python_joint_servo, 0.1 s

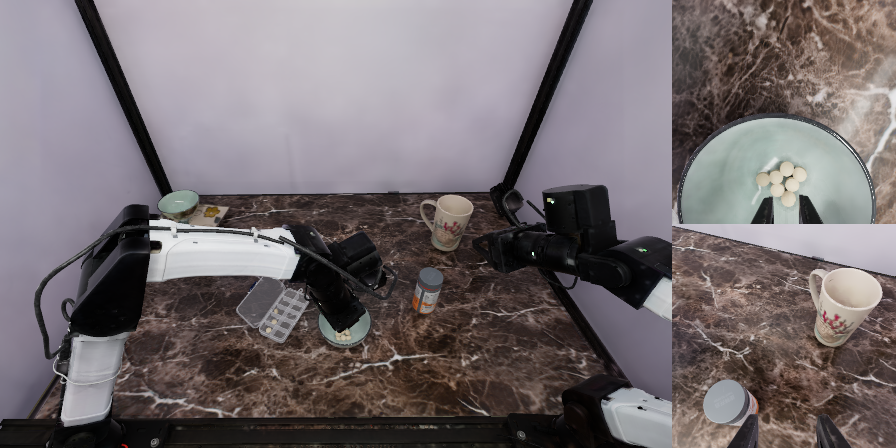R joints 25 49 43 -28 0 0, 278 -291 218, 76 31 -57, 37 -93 -1, 37. L joints -66 120 94 -48 -4 -9, 204 -18 70, 17 -24 -96, -83 -56 -1, 17. Camera -176 -1 655, 76 0 -65, 0 -100 -1
right.servo_j([0.435, 0.849, 0.748, -0.495, 0.001, 0.000])
right.gripper.move(0.037)
left.servo_j([-1.147, 2.088, 1.647, -0.844, -0.069, -0.151])
left.gripper.move(0.017)

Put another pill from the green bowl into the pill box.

right.gripper.move(0.036)
left.servo_j([-1.140, 2.136, 1.618, -0.763, -0.064, -0.143])
